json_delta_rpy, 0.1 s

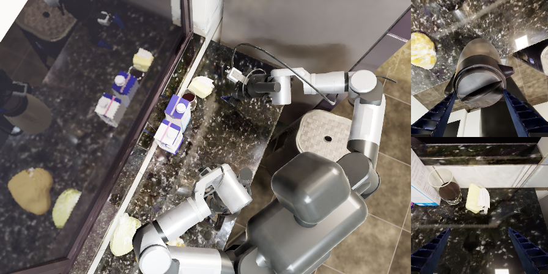R 538 -175 135, 63 33 -70, 47 -88 0, 103. L 177 126 284, -2 0 -100, 8 -100 -1, 84. Camera 159 244 1541, 18 -15 -97, -61 -79 1

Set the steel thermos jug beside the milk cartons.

{"left": {"grip": 0.42}}
